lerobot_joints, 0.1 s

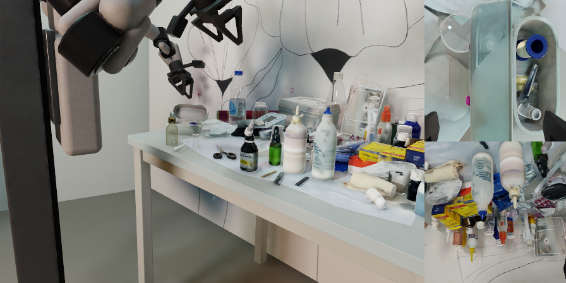R joints 51 82 115 -136 24 -66 -92, 281 -253 369, 57 1 -82, 2 100 3, 89. L joints -61 47 -68 -36 44 12 -76, 472 408 132, 10 -55 -83, -69 -64 35, 66. Camera -205 -1116 401, 45 85 -27, 89 -46 1
{"right_j1.pos": 50.6, "right_j2.pos": 81.6, "right_j3.pos": 115.0, "right_j4.pos": -135.8, "right_j5.pos": 24.5, "right_j6.pos": -66.2, "right_j7.pos": -91.9, "right_grip.pos": 99, "left_j1.pos": -60.6, "left_j2.pos": 47.5, "left_j3.pos": -68.2, "left_j4.pos": -36.4, "left_j5.pos": 43.9, "left_j6.pos": 11.6, "left_j7.pos": -76.2, "left_grip.pos": 73}

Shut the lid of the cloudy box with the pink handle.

{"right_j1.pos": 50.6, "right_j2.pos": 81.6, "right_j3.pos": 115.0, "right_j4.pos": -135.8, "right_j5.pos": 24.5, "right_j6.pos": -66.2, "right_j7.pos": -91.9, "right_grip.pos": 99, "left_j1.pos": -58.9, "left_j2.pos": 45.7, "left_j3.pos": -65.7, "left_j4.pos": -33.7, "left_j5.pos": 43.3, "left_j6.pos": 11.1, "left_j7.pos": -77.8, "left_grip.pos": 75}
